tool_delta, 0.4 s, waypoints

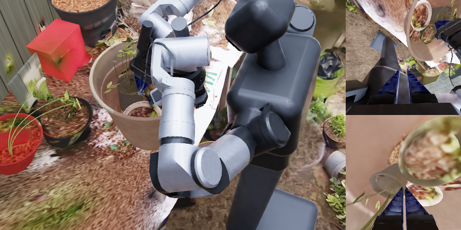R -125 1087 928, -24 97 -3, 84 19 -52, 7. L 62 851 700, 13 94 31, -37 -25 90, 23. Camera 1269, 0 80 60, 100 1 0

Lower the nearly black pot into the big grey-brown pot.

R500501506500500500493 L500500500500500500499
